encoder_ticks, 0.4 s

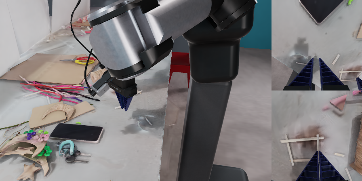R joints -75 -42 82 -110 -66 74 -48, 293 -64 18, 7 8 -99, 73 -68 0, 4. L joints -56 66 -66 -131 68 81 -41, 238 169 58, 0 0 -100, 78 -62 0, 17. Camera 71 831 520, 16 -85 -50, -98 -19 0
1195,1574,2982,795,1302,2894,1501,4,1408,2795,1300,554,2823,2972,1577,17

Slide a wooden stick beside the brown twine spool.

1176,1617,2985,857,1255,2922,1467,18,1408,2795,1300,554,2823,2972,1577,19
